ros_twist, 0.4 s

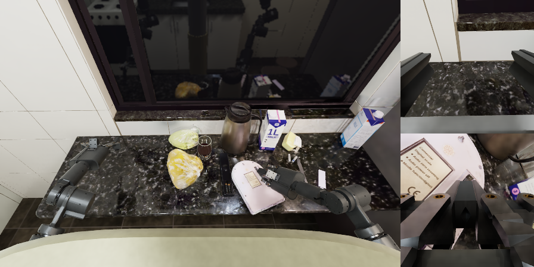R 552 -269 55, 68 28 -68, 72 -46 53, 0. L 651 403 161, 91 3 -40, 3 -100 0, 78. Base. Camera 118 -2 795, 67 0 -75, 0 -100 0

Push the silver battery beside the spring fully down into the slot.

right_twist: {linear: {x: 0.014, y: 0.023, z: 0.012}, angular: {x: 0.00, y: 0.01, z: 0.01}}
right_gripper: {position: 0.000}
left_twist: {linear: {x: 0.000, y: 0.000, z: 0.000}, angular: {x: 0.00, y: 0.00, z: 0.00}}
left_gripper: {position: 0.078}
cmd_vel: {linear: {x: 0.000, y: 0.000}, angular: {z: 0.000}}
